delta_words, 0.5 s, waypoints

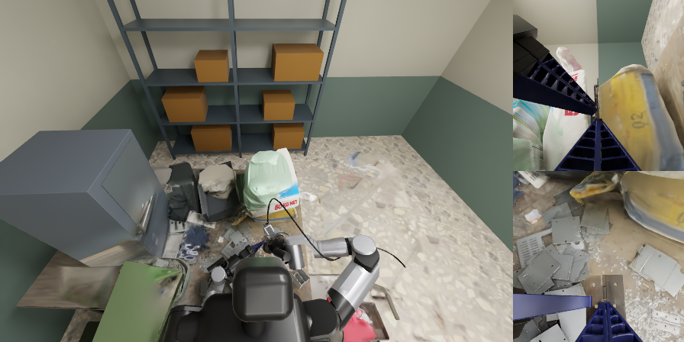R 67 1038 460, -38 74 55, 82 0 57, 3. L 45 1050 453, 82 0 58, -1 100 0, 1. Camera 1253, 1 72 69, 100 -1 0

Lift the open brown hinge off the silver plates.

R up 5 away 1 tipnear 1 cw 2 open 15 L right 1 up 1 near 1 tipaway 0 close 1
